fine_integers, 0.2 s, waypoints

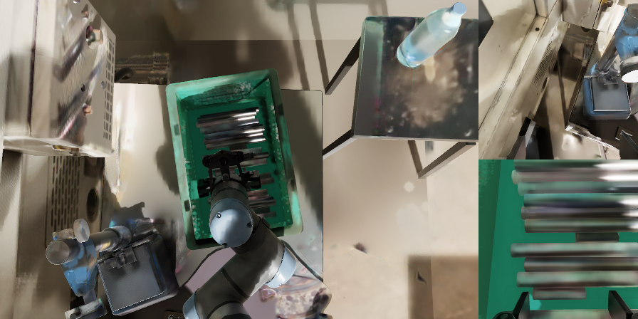R 659 -228 22, 35 -7 -93, -19 -98 0, 77. L 363 225 427, 47 0 -88, 0 -100 0, 88. Camera 572 -242 1020, 11 -2 -99, -34 -94 -2
65883,-22793,2156,30372,-2915,5592,7722,36274,22482,42690,30446,4,7648,8758

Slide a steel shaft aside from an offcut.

65455,-22679,2254,30394,-2950,5574,7786,36276,22478,42690,30445,3,7648,8760
